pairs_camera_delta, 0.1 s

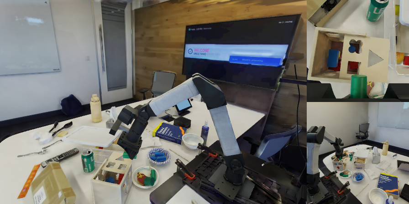R -96 251 698, -46 80 39, 10 -39 91, 27. Camera 678, 4 -94 -34

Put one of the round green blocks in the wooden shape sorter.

position x=-29 y=-1 z=-32 rotation rx=-2.1 ry=+3.3 rz=+1.2 grip=-6
